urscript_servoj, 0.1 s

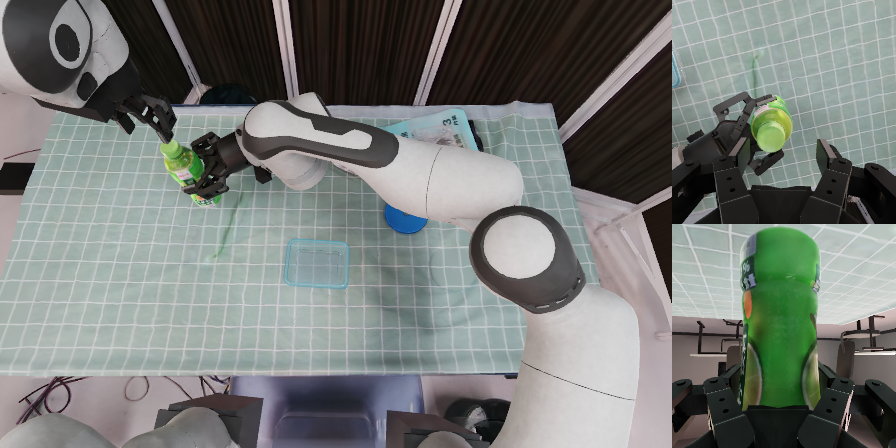R joints -10 75 66 -88 10 144 38, 514 335 158, -33 87 -38, -94 -35 1, 53. L joints -26 -7 34 -120 6 114 150, 512 341 321, -1 3 -100, 16 99 3, 60. Camera 170 -2 831, 37 2 -93, 9 -100 2
servoj([-0.1806, 1.3037, 1.1571, -1.5394, 0.1707, 2.5087, 0.6552]) # right
rq_move(96) # right
servoj([-0.4508, -0.1254, 0.5894, -2.0991, 0.1129, 1.9881, 2.6100]) # left
rq_move(75) # left

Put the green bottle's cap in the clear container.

servoj([-0.1907, 1.3306, 1.1799, -1.5319, 0.1815, 2.5272, 0.6430]) # right
rq_move(213) # right
servoj([-0.4519, -0.0967, 0.6013, -2.0728, 0.0574, 1.9957, 2.6625]) # left
